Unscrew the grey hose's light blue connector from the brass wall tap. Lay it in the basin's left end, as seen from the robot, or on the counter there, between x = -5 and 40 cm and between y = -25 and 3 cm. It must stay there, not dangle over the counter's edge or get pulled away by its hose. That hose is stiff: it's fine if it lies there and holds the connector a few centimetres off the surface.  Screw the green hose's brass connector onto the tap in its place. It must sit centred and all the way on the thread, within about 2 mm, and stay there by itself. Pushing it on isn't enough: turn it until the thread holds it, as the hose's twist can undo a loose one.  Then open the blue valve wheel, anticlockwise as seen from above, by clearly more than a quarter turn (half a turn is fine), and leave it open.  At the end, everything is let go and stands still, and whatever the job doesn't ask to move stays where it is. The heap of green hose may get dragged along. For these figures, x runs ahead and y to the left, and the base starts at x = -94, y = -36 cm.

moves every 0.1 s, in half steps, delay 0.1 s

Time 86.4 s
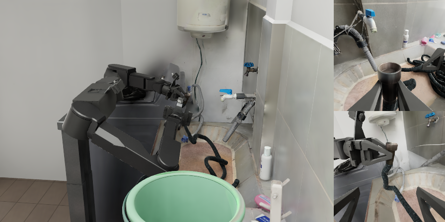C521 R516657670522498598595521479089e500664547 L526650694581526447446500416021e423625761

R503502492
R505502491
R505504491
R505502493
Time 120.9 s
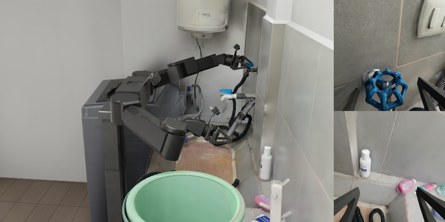C521 R564657584593534488497474404089e504623526 L623622772583511445444500417087e511626783

L509492509498498500494
L497494508500498500494
L497490508500498498488
L497490504500500498488
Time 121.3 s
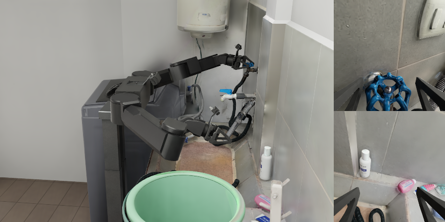C521 R564657583593534488497474404089e504623526 L624622772583511445444499417074e514626781

L496490502500500498488
L497492506500498500488
L498496502500500500488
L496496500500500498488
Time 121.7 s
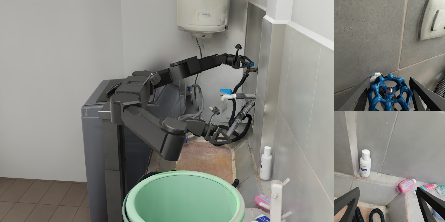C521 R564657583593534488497474404090e504623526 L625622772583511445445499416061e514625781

L498496498500500498488
L496498500500500500494
L496496500500500500494
L498496500500500500494
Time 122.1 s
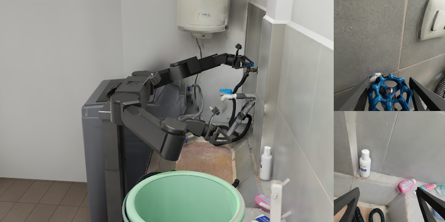C521 R564657583593534488497474404090e504623526 L625622772583510446445499416061e514625781

L498498500500500500504
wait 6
L500496500500496500500
L500496500500492500500
L500496500500484500500
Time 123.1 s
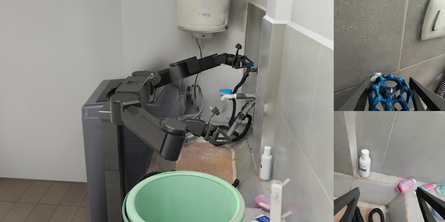C521 R564657583593534488497474404090e504623526 L625622773586511449449498414061e511626783

L500498502500476500500
L500496498500474500500
L499498494500472500500
L499498494500470500500
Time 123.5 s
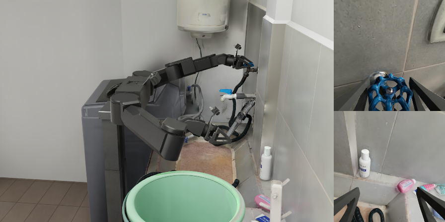C521 R564657583593534488497474404090e504623526 L625622773594511468468497405061e505626786

L499496494500468500500
L499498494500466500500
L499496494500464500500
L499496492500464500500
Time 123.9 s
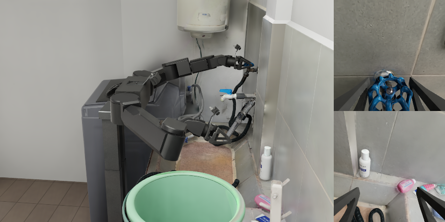C521 R564657583593534488497474404090e504623526 L625622774599512492492496400061e502627787

L499496492500466500500
L499496490500466500500
L501498492500464502500
L501498492500464502500
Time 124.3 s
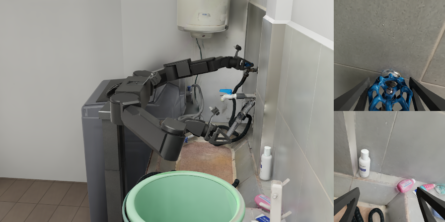C521 R564657583593534488497474404090e504623526 L625622776597513520521495402061e506627785

L501496492500464500500
L501496492500464500500e549484474
L501496490500466502500e553478469
L501496490500464502500
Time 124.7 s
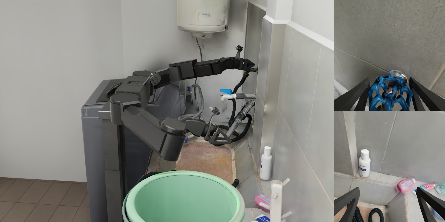C521 R564657583593534488497474404090e504623526 L625622777586514549550495414061e517625779

L503496490500464500500
L502498488500464502500
L503496490500464502500
L503498494502468502500
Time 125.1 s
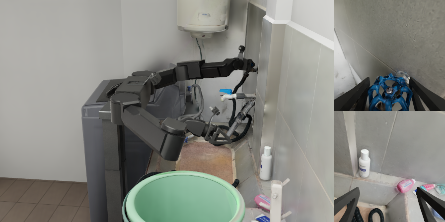C521 R564657583593534488497474404090e504623526 L624622778570516570571495430061e527622772

L503498492502474500500
L503498492502486500500
L505498491
L505498491
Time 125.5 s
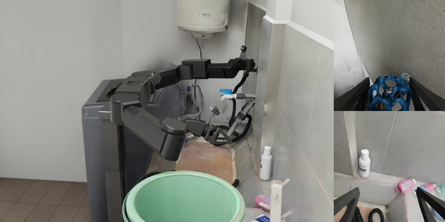C521 R564657583593534488497474404090e504623526 L624622778563516576577495436061e531619768

L503498492
L503498492
L503498492
L503498494
L503498494
L503498494502498500527
L503498492502498500527
L503496492500500500518
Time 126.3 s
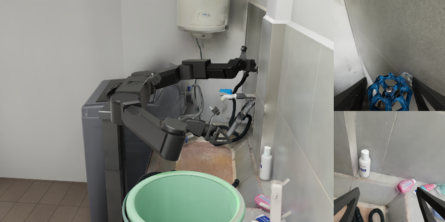C521 R564657583593534488497474404090e504623526 L624622777563516576577496437085e531619768

L503494496
L500492500
L500496500
hold
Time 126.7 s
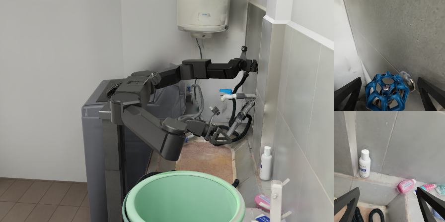C521 R564657583593534488497474404090e504623526 L624622777563516576577496436087e532619767

L502498500500506500500
L502498502502512500500
L497502504500516498500
L493508507498518500500
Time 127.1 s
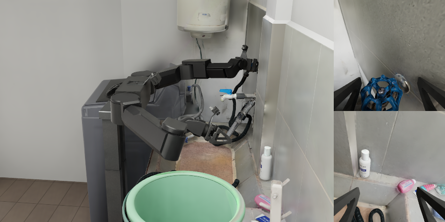C521 R564657583593534488497474404090e504623526 L626620776569513571572496431087e529620769

L493510505498528500508
L494506501498536500508
L489506505498536500509
L492502501500536498506
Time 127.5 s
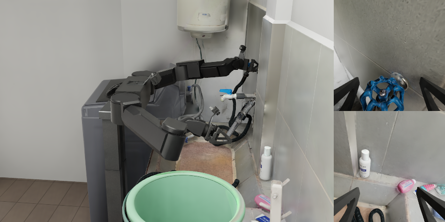C521 R564657583593534488497474404090e504623526 L626620775586513549550496414097e519624778

L490504503500536498500
L489504509500534500500
L489502511500534500500
L490500513500534498500
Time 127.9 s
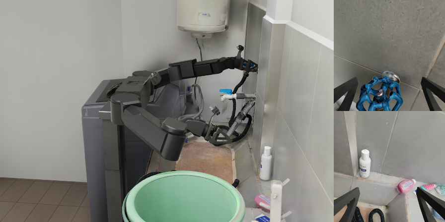C521 R564657583593534488497474404090e504623526 L627620772596512525526497403099e510626783

L490504519500530500500
L491506525498528502500
L495504523498530500500
L495504525500530500500
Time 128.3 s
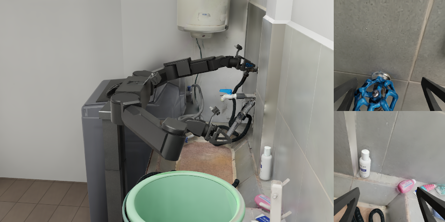C521 R564657583593534488497474404090e504623526 L626620770599511494494498400099e503625787

L495506527498530500500
L495504529498528500500
L498502531498528500500
L500498530496528498500
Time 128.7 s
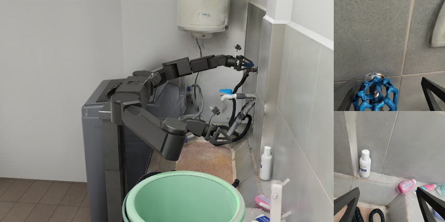C521 R564657583593534488497474404090e505623526 L624622770595511470470499405099e504625786

L503496528498528498500
L505490522498528498500
L507488525496522498500
L508490529494514499500
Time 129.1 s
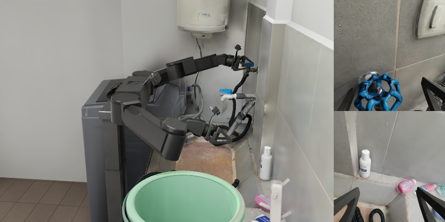C521 R564657583593534488497474404090e505623527 L624622770584512447446501416099e510625784

L505492528494504499494
L505492522496496498494
L497492512498498498493
L497490504
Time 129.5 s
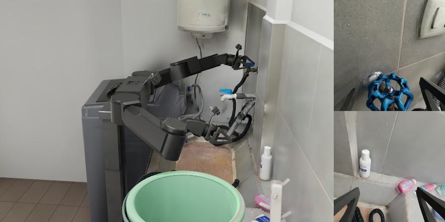C521 R564657583593534488497474404090e505623527 L625622772583511445445499417091e515624781

L499490506
L498490504
L498494504
L498496500
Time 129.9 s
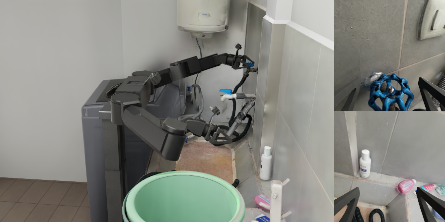C521 R564657583593534488497474404090e505623527 L625622773583510445445499417090e515624781

L498496500500500500494
L498498500500500500494
L500498500500500500488
L500498500500500500488
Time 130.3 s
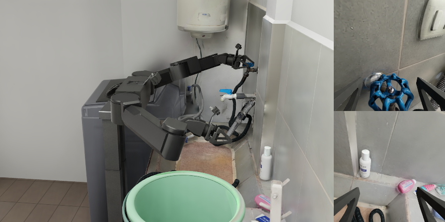C521 R564657583593534488497474404090e505623527 L625622773583510445445499417079e514624781

L500498500500500500488
L498498500500500500488
L500498500500500500488
L500498500500500500488
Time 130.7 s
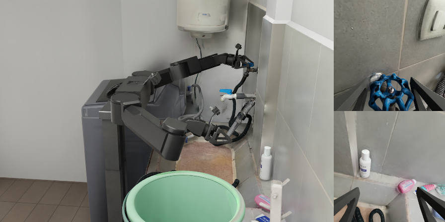C521 R564657583593534488497474404090e505623527 L624621773583510445444499417059e514624781

L502500502500498500488
L500498502500498500494
L502500502500500502494
L500500504500500502494
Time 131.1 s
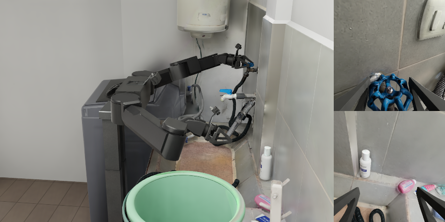C521 R564657584593534488497474404090e505623527 L624621773583511445445499417059e514624781

L500498504498498500504
L500498504
hold
hold
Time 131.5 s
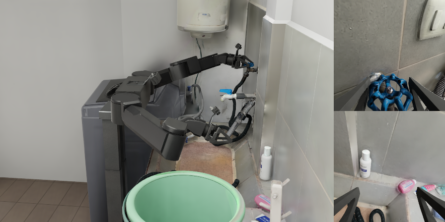C521 R564657584593534488497474404090e505623527 L624621773583511445445499417059e514624781

hold
L500500502500496500500
L500498502500490500500
L500498502500482500500
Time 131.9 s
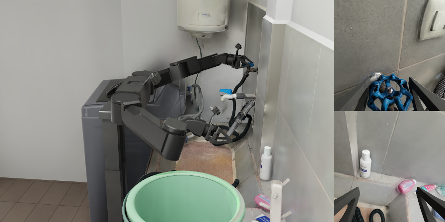C521 R564657584593534488497474404090e505623527 L625621773584510447447498415059e512625782

L500500500500476500500
L498498500502472502500
L498500500502472502500
L498500500502470500500
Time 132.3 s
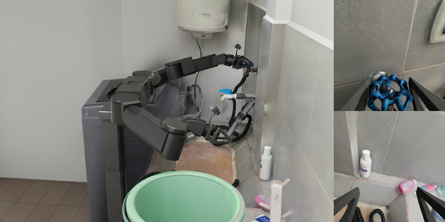C521 R565657584593534488498474404090e505623527 L625621773593511465465497406059e505626786

L498500500502466500500
L496500500502464502500
L496500500502464502500
L496500500502464500500
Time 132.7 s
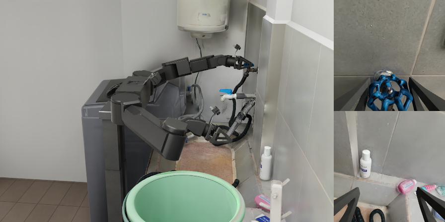C521 R564657584593534488497474404090e505623527 L625621775599512495496495400059e502626787

L496498498502464500500
L498498496502466502500
L501500492502466502500
L501496492502466500500
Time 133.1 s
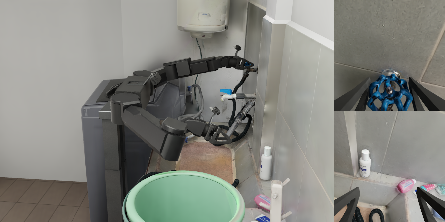C521 R564657583593534488497474404090e504623526 L625621776597512520521495402059e506626785

L501498490502466502500
L501498490502466502500e547482474
L503498490502468502500e551478470
L503496490502468502500
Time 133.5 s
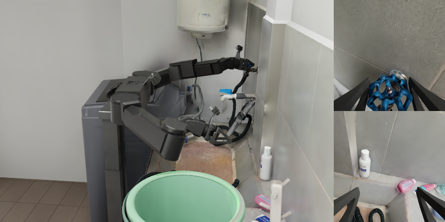C521 R564657583593534488497474404090e504623526 L625622777586514549551494414059e517624779

L501498492502466502500
L501498492502466504500
L501498494502464504500
L503500492502470502500
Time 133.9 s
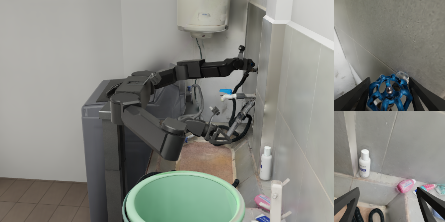C521 R564657583593534488497474404090e504623526 L624622778571516569570494429059e526621772

L503500494502476502500
L503500494502490502500
L505500491
L503498494
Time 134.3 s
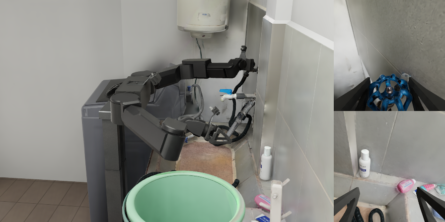C521 R564657583593534488497474404090e504623526 L624622778563516576578494438059e531618767

L503498494
L503498492
L503498492
L503498494
L503498496
L503498496
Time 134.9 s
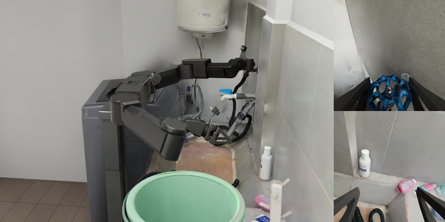C521 R564657583593534488497474404090e504623526 L624622778563516576578494437059e531618767

L501498496
L501500496
L501500496
L501498496
L501498496
L501498496
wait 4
L502498498500500500527
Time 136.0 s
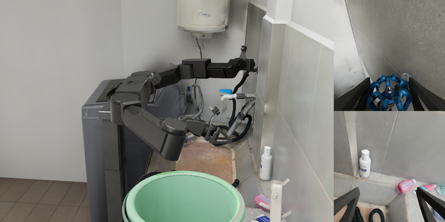C521 R564657583593534488497474404090e504623526 L624622778563516576578495437059e531618767

L500498498500500500527
L498496502498498500517
L495496511
L495496511
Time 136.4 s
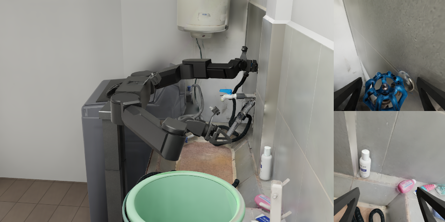C521 R564657583593534488497474404090e504623526 L624622776564516576577496436084e532618767

L497494508
L497494508
L492494501500502498500
L487494494500506500500
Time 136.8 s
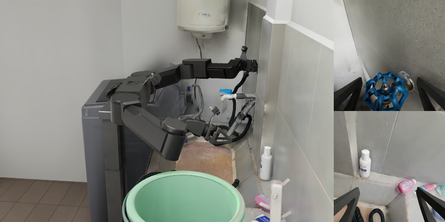C521 R564657583593534488497474404090e504623526 L624622776564516576577496436084e531618768

L473494479500516500500
L460488473502522498500
L446488468502528498500
L445488464500530498500
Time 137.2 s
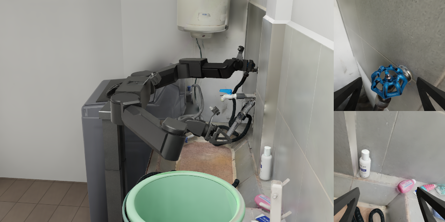C521 R564657583593534488497474404090e504623526 L617621771575514565566497425084e523618774

L454488471500524498500
L461492477500518498500
L467498480500516500500
L468498486498514500500
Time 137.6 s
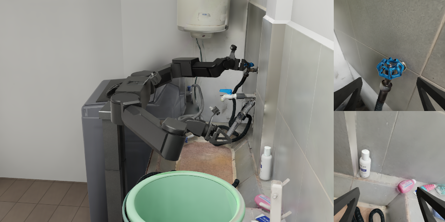C521 R564657583593534488497474404090e504623526 L609618767582513556556496418084e515619780

L473498491498510500500
L479500491500510502500
L483504492500508502500
L483502496498506500500
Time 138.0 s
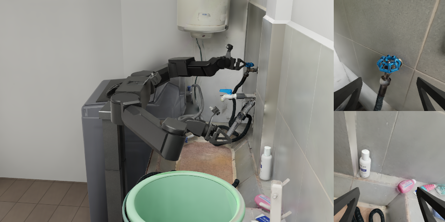C521 R564657583593534488497474404090e504623526 L606617766585512551552496415084e511619782

L483502496498506500500
L483504496500506502500
L483506496500506502500
L490506499e489512507
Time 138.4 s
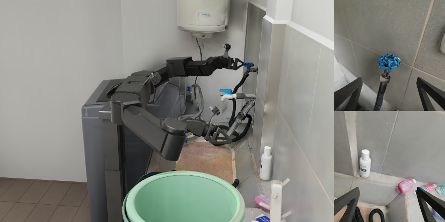C521 R564657583593534488497474404090e504623526 L604617765587512548549496413084e508620784

L494506499e497512504
L498508502
L498504500
L498502500
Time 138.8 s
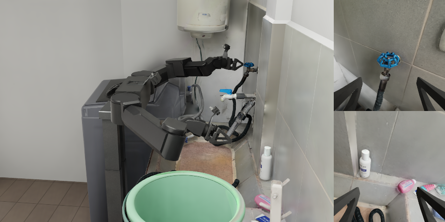C521 R564657583593534488497474404090e504623526 L603617764587513547548496412084e507621784

L498504500
L498502502
hold
hold
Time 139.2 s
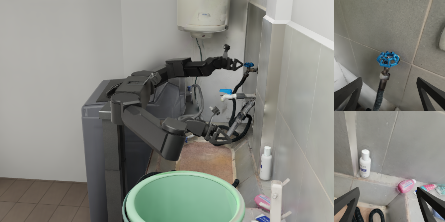C521 R564657583593534488497474404090e504623526 L603618764587513547548496412084e507621784

hold
hold
hold
hold
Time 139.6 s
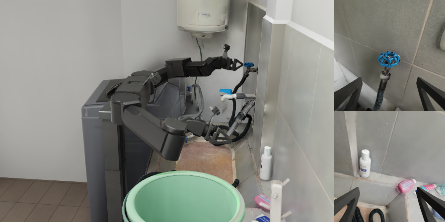C521 R564657583593534488497474404090e504623526 L603618765587513547548496412084e507621784

hold
hold
hold
hold
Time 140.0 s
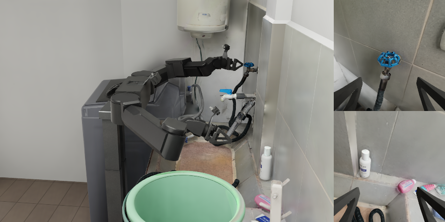C521 R564657583593534488497474404090e504623526 L603618765587513547548496412084e507622784

hold
hold
hold
hold
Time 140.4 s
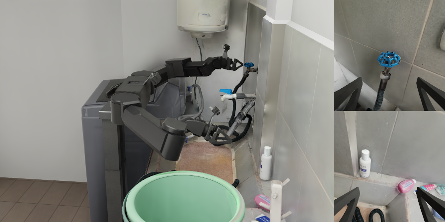C521 R564657583593534488497474404090e504623526 L603618765587513547548496412084e507622784

done
